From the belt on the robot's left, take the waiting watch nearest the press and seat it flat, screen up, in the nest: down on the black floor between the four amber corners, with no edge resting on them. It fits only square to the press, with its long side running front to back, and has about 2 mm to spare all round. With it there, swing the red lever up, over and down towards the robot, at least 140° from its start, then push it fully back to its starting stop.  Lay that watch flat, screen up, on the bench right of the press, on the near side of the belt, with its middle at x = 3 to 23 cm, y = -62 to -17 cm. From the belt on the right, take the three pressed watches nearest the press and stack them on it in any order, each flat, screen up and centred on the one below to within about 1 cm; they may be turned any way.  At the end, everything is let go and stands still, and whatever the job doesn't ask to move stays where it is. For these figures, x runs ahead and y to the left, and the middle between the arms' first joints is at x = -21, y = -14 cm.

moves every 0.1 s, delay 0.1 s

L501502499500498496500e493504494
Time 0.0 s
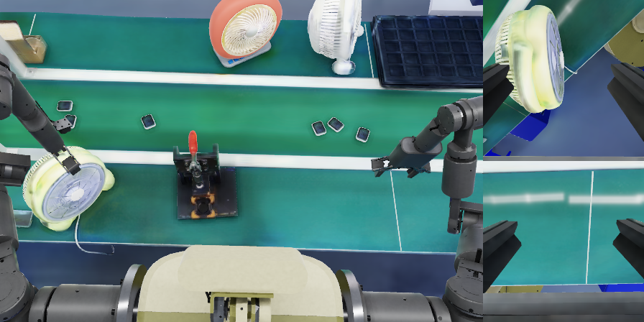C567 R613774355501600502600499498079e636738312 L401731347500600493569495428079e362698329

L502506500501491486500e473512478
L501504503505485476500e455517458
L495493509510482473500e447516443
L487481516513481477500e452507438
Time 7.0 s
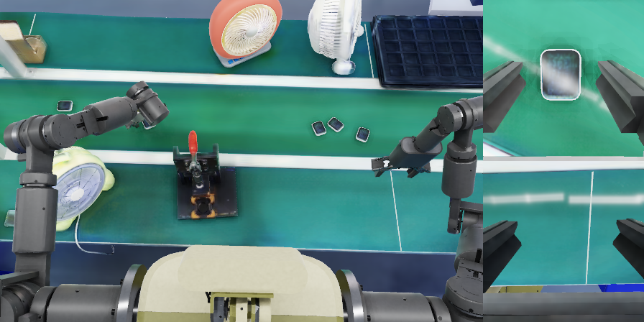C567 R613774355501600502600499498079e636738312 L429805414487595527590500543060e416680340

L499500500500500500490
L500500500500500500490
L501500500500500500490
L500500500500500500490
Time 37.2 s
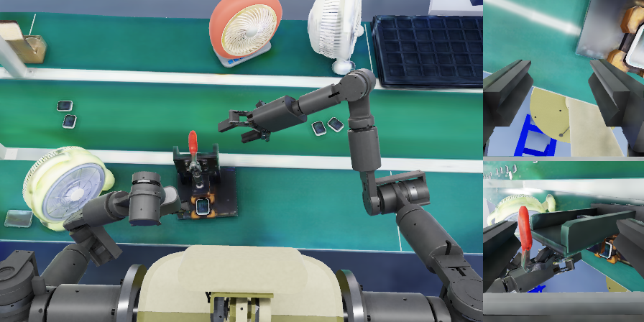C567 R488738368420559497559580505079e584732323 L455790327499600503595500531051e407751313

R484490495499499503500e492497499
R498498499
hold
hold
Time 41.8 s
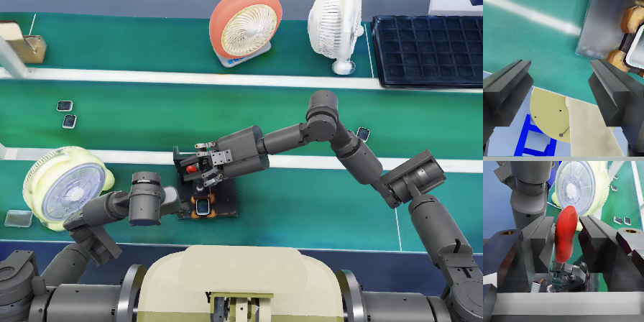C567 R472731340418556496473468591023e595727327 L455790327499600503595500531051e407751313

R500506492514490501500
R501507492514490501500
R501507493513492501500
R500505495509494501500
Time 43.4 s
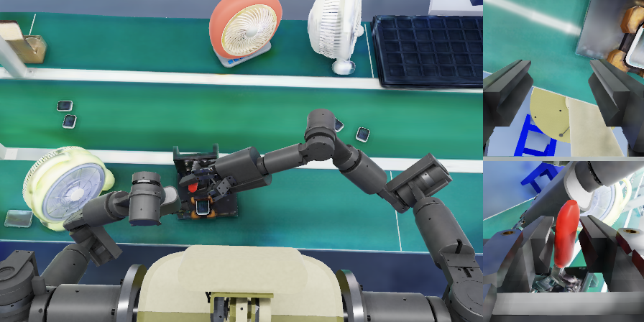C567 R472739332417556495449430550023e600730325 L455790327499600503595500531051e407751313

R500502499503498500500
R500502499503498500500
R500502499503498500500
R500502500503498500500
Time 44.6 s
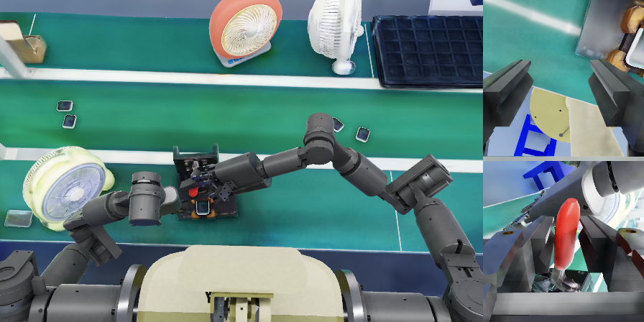C567 R472742331418557495446424537023e601731324 L455790327499600503595500531051e407751313

hold
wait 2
R500495502493505499500
R501490505486510498500
R501489506486510499500
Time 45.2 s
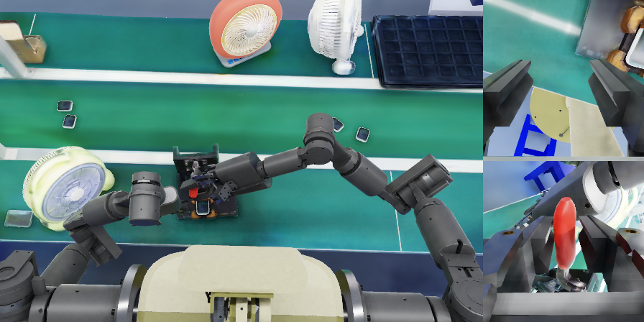C567 R473741331418557495447428545023e601731325 L455790327499600503595500531051e407751313

R499489506486510499500
R499490506485510499500
R499490507485510499500
R499491507485510499500
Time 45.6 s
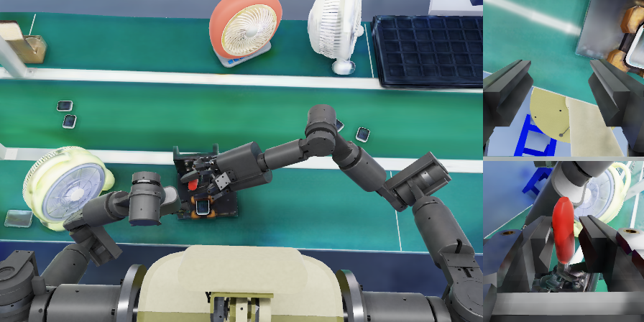C567 R473737334418557495455442568023e599729326 L455790327499600503595500531051e407751313

R499492508485511499500
R499493508485511498500
R499493508486510498500
R499494509486510499500
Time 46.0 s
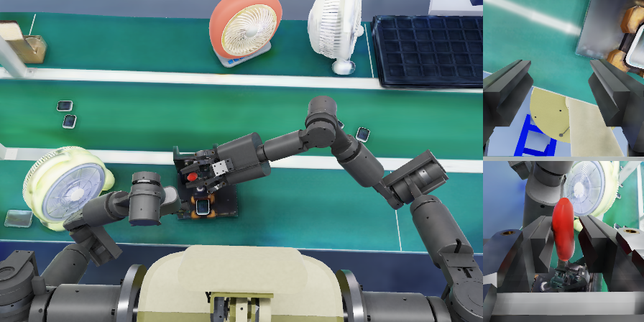C567 R472733338419558495469464588023e596727326 L455790327499600503595500531051e407751313

R499495509485510499500
R499495509485511499500
R499496509485511499500
R499497509485510499500
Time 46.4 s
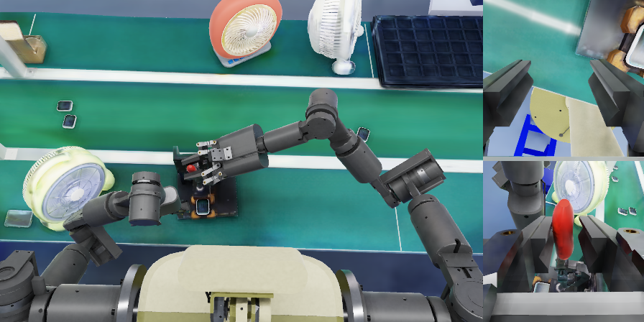C567 R472731342418557495485487598023e594726327 L455790327499600503595500531051e407751313

R499497509485510499500
R499498509486510498500
R499498510486510498500
R499499510485511499500
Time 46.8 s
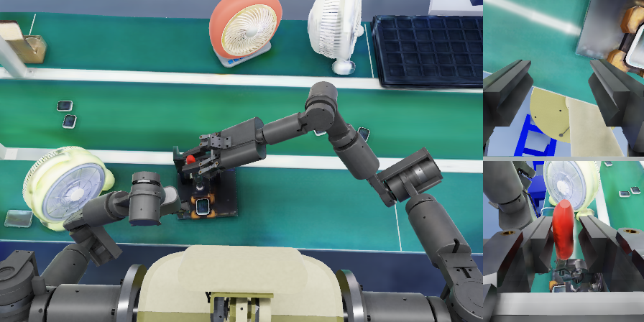C567 R472731346418558495499508600023e592725327 L455790327499600503595500531051e407751313

R499500510485511499500
R499500510485510499500
R499501510485510499500
R499502510485511498500
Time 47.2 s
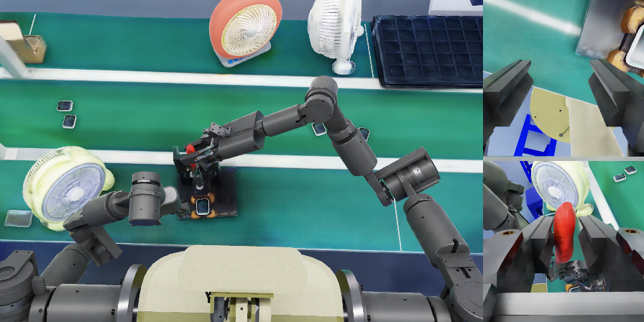C567 R471730350418557495516531594023e590725327 L455790327499600503595500531051e407751313

R499502510485511498500
R500503510486510499500
R500504510486510499500
R499504510485510499500
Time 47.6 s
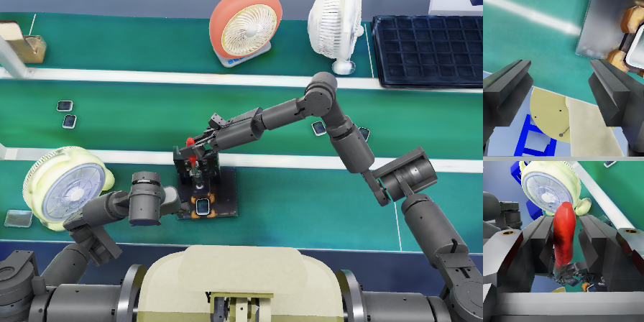C567 R471731356418557496533553578023e587724327 L455790327499600503595500531051e407751313

R499505510485510499500
R499507510485511498500
R499508509485511498500
R499509509485510499500
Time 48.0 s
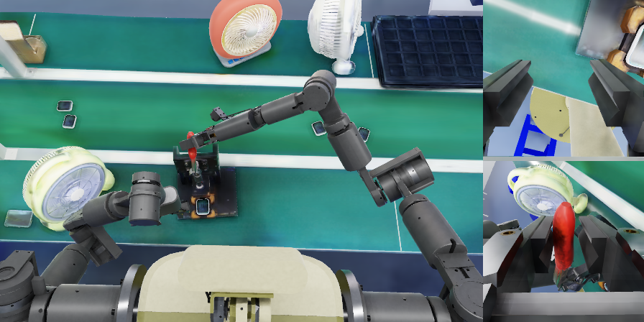C567 R471734360418558496546569557023e586724327 L455790327499600503595500531051e407751313

R499509509485510499500e502499501
R499510508485511499500e503499501
R499511507486510499500
R500506504492505499500
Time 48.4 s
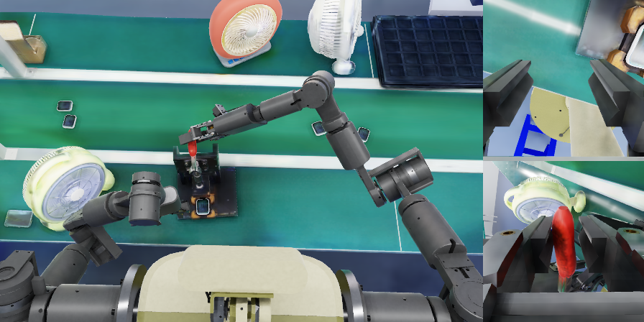C567 R470737363418557496552578534023e586725326 L455790327499600503595500531051e407751313

R500507503492506499500
R500511505487510499500
R500508503491506499500
R499508502492505499500
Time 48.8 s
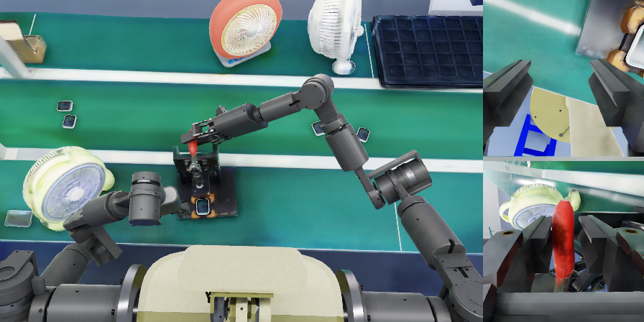C567 R471742365418558496557581514023e585726326 L455790327499600503595500531051e407751313

R499510502489507499500
R500509501491506499500e504501500
R502502501497503500500e507499502
R503498501
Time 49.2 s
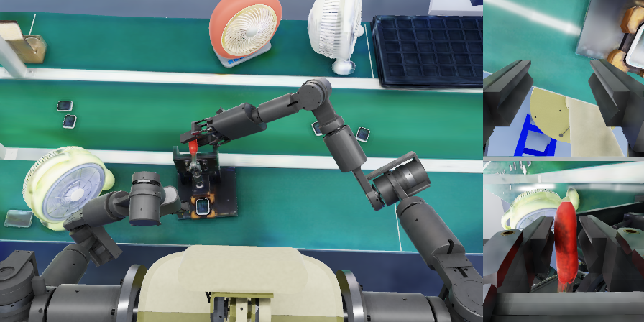C567 R470744366418557495557582500023e586727325 L455790327499600503595500531051e407751313

R517488502501499500500
R529477502502498500500
R519486502
R505497500
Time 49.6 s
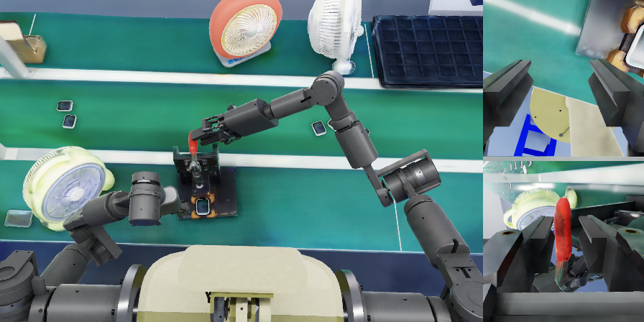C567 R478739367418557496557582502023e590726327 L455790327499600503595500531051e407751313

R500500500
hold
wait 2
R515483506501499500540
R530466512502499500540
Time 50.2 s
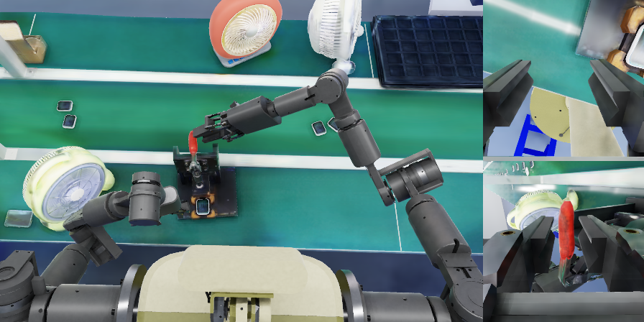C567 R481737366419558494558582503033e592724328 L455790327499600503595500531051e407751313

R519476509502500500533
R504494502500500500514
hold
hold
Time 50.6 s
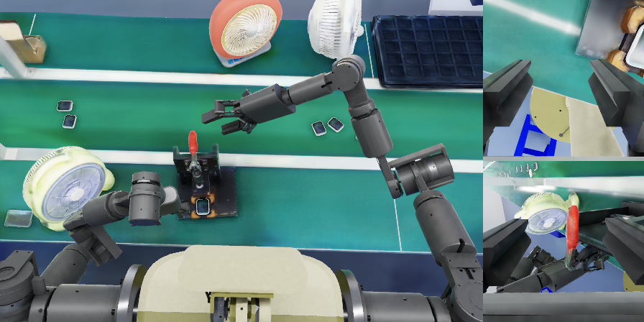C567 R486729370418557496557582505065e595720330 L455790327499600503595500531051e408751313

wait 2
L515502506504504500500e510499501
L547505519511514502500e532494505
L569504528518522504500e548489507
L557499523516518503500e539490504
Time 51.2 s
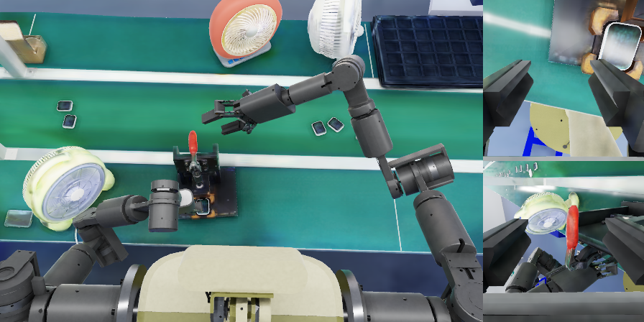C567 R486730370418557496557582505065e595720330 L467792332497599515599500517051e414750313

L524498510507507501500e517495501
L504499502
hold
hold
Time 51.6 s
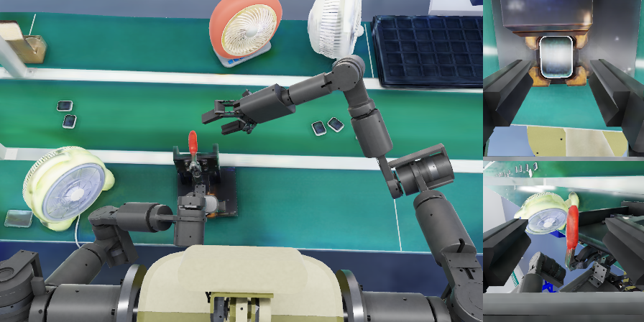C567 R486730370418557496557582505065e595720330 L479791335499597525600499505051e423748314

hold
L498508504501499500500e496503498
L496522510504499501500e487509493
L495525511504499501500e486510492
L497513505e492505496
L499503500
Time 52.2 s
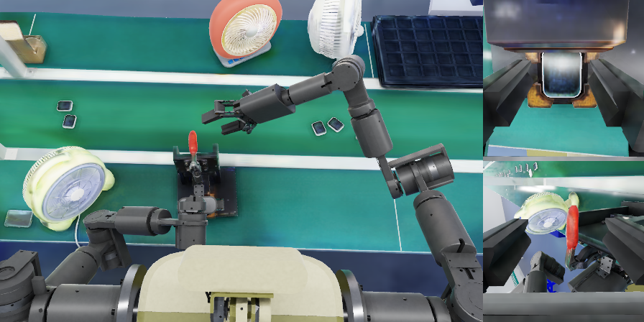C567 R486730370418557496557582505065e595720330 L477798339498596529600500507051e419750312

hold
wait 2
L501500500500500500492
L502500500500500500492
L502500499500500500485
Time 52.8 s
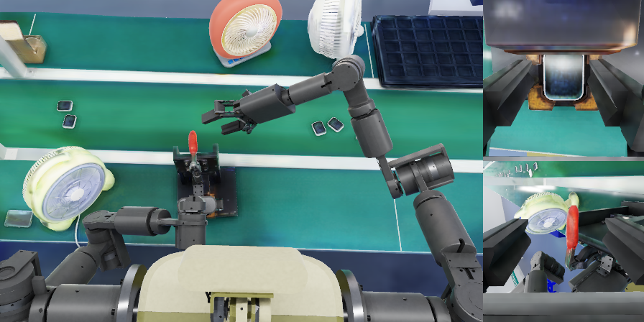C567 R486730370418557496557582505065e595720330 L477799339497596529600501507043e419750312

L501501500500500500485
L500500500500500500485
L500500500500500500485
L500500500500500500492
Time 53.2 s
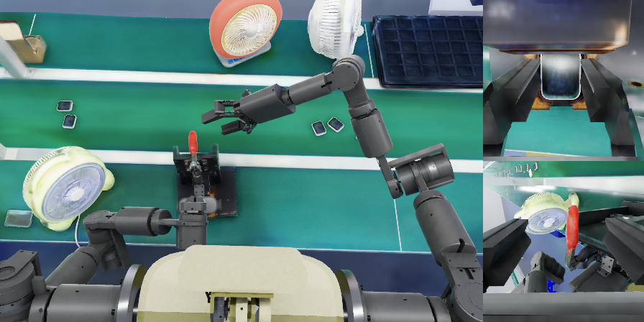C567 R486730370418557496557582505065e595720330 L478799339498596529600500507036e419750312

L500500500500500500492
L500500500500500500492
hold
hold
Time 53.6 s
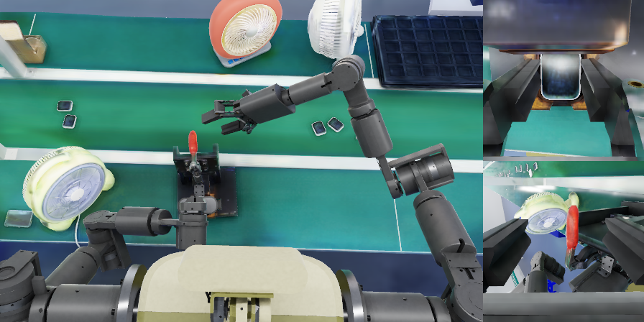C567 R486730370418557496557582505065e595720330 L478799339498596529600500507036e419750312

hold
hold
L500499500
L500497500
L500498500
hold
hold
hold
L500498500
L500496500
L500497500
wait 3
